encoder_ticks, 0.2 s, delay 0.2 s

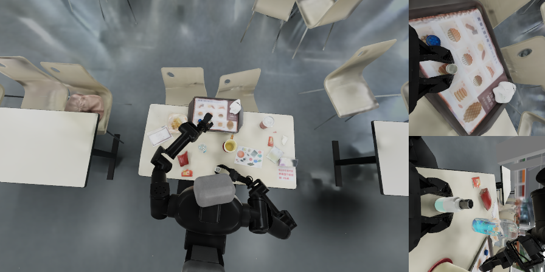R joints 24 -46 29 -104 -7 -14 31, 199 -52 33, 25 87 -43, 96 -27 0, 38. L joints -37 19 -45 -78 45 54 13, 566 45 22, 52 -30 -80, -50 -87 0, 25. Camera 177 41 1452, 18 2 -98, 12 -99 0
2327,1528,2383,862,1971,1888,2400,38,1621,2262,1537,1162,2561,2662,2192,25

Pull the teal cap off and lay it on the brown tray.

2327,1528,2383,862,1971,1888,2400,0,1622,2259,1538,1164,2562,2664,2192,0
